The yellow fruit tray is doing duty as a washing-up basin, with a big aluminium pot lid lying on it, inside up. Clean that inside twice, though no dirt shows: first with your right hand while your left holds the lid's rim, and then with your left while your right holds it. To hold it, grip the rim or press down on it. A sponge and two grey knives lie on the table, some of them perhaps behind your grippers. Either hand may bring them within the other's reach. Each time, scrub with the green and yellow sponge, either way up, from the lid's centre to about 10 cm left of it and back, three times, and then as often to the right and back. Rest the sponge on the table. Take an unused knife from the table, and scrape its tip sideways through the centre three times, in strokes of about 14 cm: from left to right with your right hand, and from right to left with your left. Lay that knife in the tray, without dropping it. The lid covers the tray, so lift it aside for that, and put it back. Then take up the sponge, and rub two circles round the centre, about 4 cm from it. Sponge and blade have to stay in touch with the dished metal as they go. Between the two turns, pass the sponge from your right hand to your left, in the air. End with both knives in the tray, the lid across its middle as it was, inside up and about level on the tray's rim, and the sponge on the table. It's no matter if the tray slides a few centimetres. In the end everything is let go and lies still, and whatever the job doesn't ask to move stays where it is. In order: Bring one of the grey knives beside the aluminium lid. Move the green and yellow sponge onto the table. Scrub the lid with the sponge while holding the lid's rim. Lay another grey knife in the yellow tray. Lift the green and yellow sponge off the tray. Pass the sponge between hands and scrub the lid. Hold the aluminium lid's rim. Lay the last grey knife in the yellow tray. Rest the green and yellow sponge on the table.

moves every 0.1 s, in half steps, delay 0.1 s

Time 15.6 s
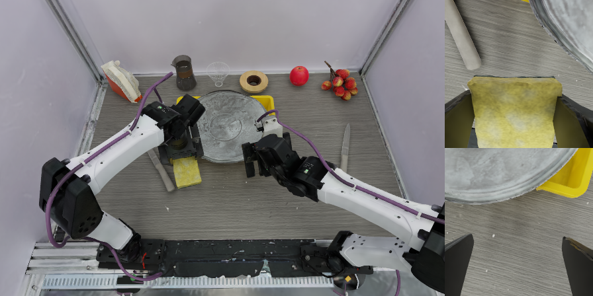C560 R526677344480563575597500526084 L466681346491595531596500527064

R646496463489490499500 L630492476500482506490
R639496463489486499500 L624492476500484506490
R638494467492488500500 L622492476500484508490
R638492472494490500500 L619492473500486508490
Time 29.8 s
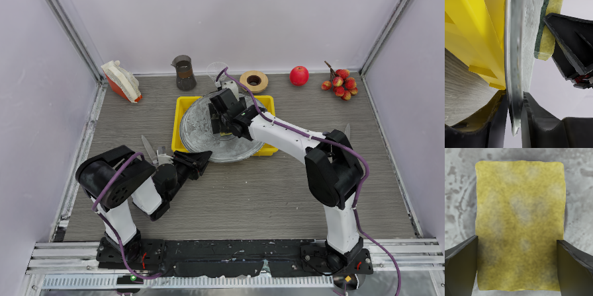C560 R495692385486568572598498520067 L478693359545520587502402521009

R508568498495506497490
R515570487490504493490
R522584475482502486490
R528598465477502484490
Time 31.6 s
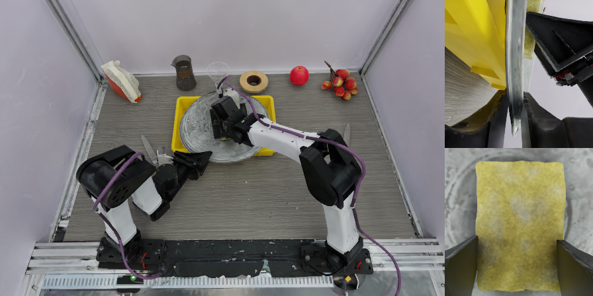C560 R495695385486567573598499520067 L478693359544521587503402521009

R528592465477502484490
R460552470483494507490 L510496493501506498492
R393514474492484529490 L519494486501512498492
R358512475492486538490 L519492486501512498492
R331512477490488546490 L517492487502512499492
R328514473490490544490 L517496487502512501492
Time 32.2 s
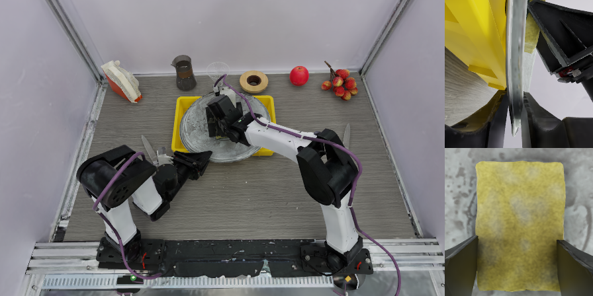C560 R481693386477564573597509523067 L478693359545520587500403522009

R337508475490492544490 L517498487503514503492
R366508475489492536490 L517498487504514505492
R389508475492492529490 L517500487504514507492
R484532486492500500460 L501504498505504509492
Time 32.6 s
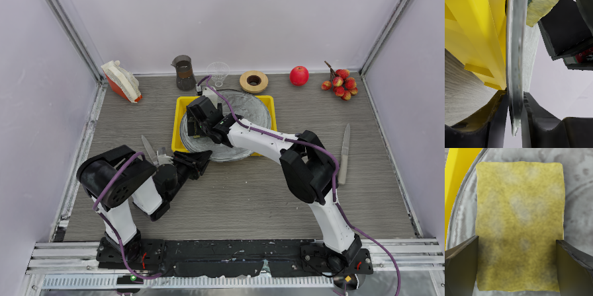C560 R468692386469560573595521523065 L478692359545520587498403523009

R565556496491508474460 L482508509503492512492
R610560492491508461460 L480508510503492512492
R641564485488506451490 L484510509503492512492
R673564479486506442490 L482510509503492512492
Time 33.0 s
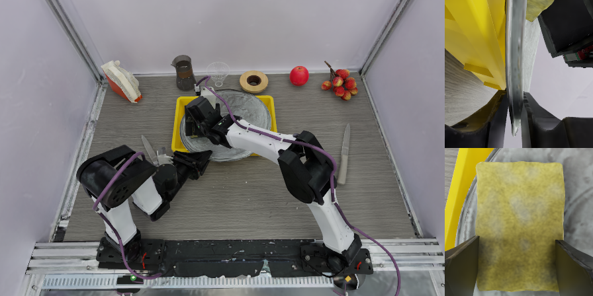C560 R472693386471560574596517523065 L478692359545519587498403523009

R680564475481506441490 L482508509503492512492
R658560472483506447490 L482508509503490510492
R636554472483508453490 L480508510502490508492
R532540472486498485490 L499502498502500506492
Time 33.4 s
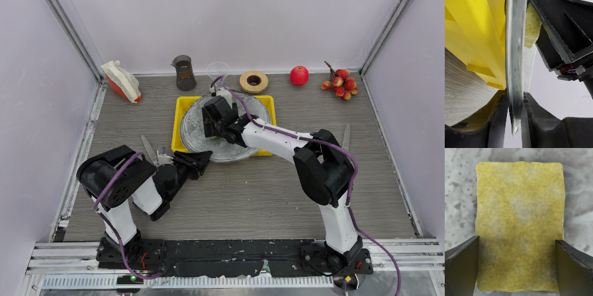C560 R489694386481565574598504521065 L478693359545520587501402522009

R437526468486490516490 L519498486502514501492
R394522470487490527490 L519498486502514501492
R366518473487490537490 L517498487502512501492
R343512473490490538490 L517498487502512501492
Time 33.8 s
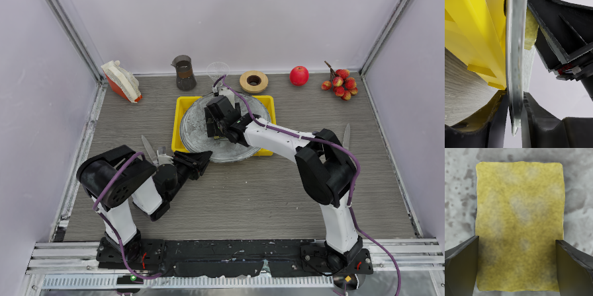C560 R484694386478564574597509522066 L478693359545520587502402521009

R342506471490490540490 L519498486501512502492
R364506474491490534490 L519498486501512502492
R387506474491490527490 L517498487501512502493
R485530483493498496490 L498502499501500504493
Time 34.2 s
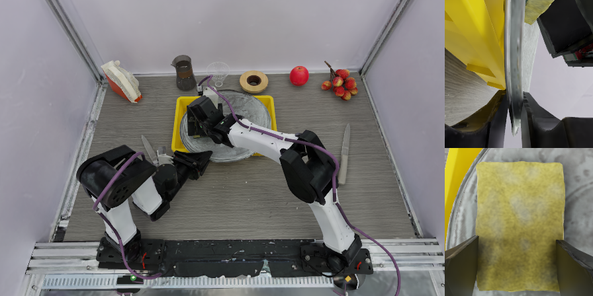C560 R468692386468560573595522524066 L478693359545519587501402521009

R567554496492508471490 L480506512500490506493
R616560492490508457490 L479506512500488506493
R649564483490508449490 L480506510500488506493
R677564479485508440490 L480506510500490506493
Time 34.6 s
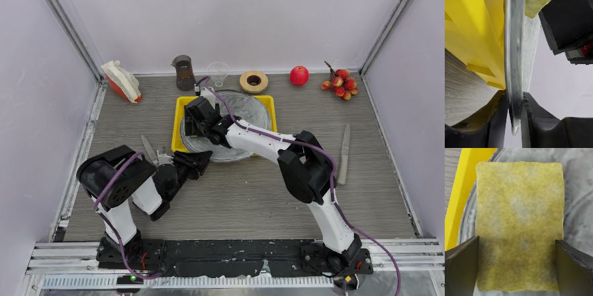C560 R472693386470560574596519523065 L478693359546520587501402521009

R682562474483506438490 L480508510500488506493
R652554472483504447490 L480506512499488504493
R627548473483504455490 L479504512499488502493
R527536472486496487490 L496500501500498500493
